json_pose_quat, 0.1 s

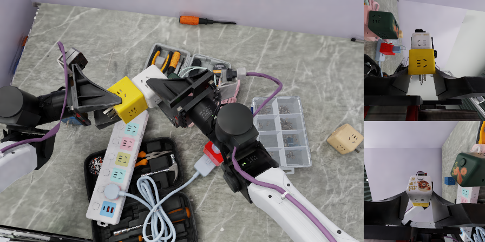R 384 82 257, 65 75 -10, -7 -6 -100, 58. L 339 151 256, 39 -92 6, 7 10 99, 60. Camera 157 -3 787, 30 5 -95, 15 -99 0
{"right": {"position": [0.384, 0.082, 0.257], "rotation": [0.632, -0.692, 0.264, -0.229], "gripper": 0.058}, "left": {"position": [0.339, 0.151, 0.256], "rotation": [0.720, 0.663, 0.171, 0.110], "gripper": 0.060}}

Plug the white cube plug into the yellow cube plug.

{"right": {"position": [0.380, 0.086, 0.260], "rotation": [0.640, -0.694, 0.249, -0.215], "gripper": 0.044}, "left": {"position": [0.336, 0.155, 0.260], "rotation": [0.722, 0.662, 0.167, 0.116], "gripper": 0.044}}
